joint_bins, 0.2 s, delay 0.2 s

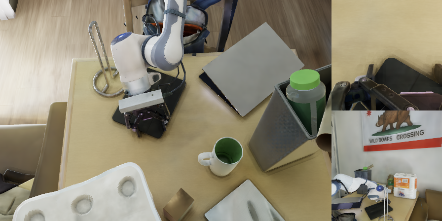R joints 5 79 -13 -48 64 149 119, 886 10 13, 54 33 -78, 32 -93 -17, 88. Camera 1281 112 974, -45 -6 -89, -14 99 0

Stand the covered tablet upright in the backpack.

130 127 124 127 122 122 133 255
